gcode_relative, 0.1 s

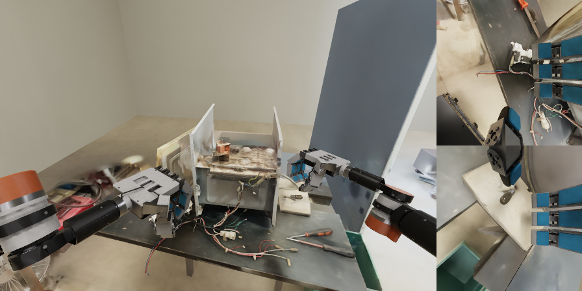R 773 -303 71, -4 21 -98, -100 -2 3, 34, tips -99 -65 136, -99 -111 135, -73 -127 132, -46 -141 128. L 534 129 114, 5 9 -99, 100 -2 5, 39, tips -100 64 136, -101 118 137, -73 132 134, -43 140 126. Base. Camera 117 0 544, 90 1 -43, 1 -100 1

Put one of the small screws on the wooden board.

T1 G91 G1 X-2.6 Y1.1 Z1.6 A-0.7 B-0.9 C-0.8 S40.4
T1 M100 (thumb) -0.3 1.3 0.9
T1 M100 (index) -1.5 -2.2 1.1
T1 M100 (middle) -1.4 -2.2 1.2
T1 M100 (ring) -1.3 -2.3 1.3
T2 G91 G1 X0.0 Y0.0 Z0.0 A0.0 B0.0 C0.0 S40.9
